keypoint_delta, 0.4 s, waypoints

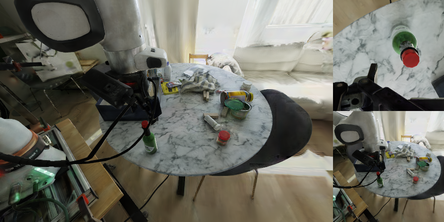R -91 288 287, 1 100 -1, -75 1 66, 84. Camera 494, -4 68 73, 100 5 0

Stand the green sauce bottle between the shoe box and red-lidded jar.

R498578499499500500499498500
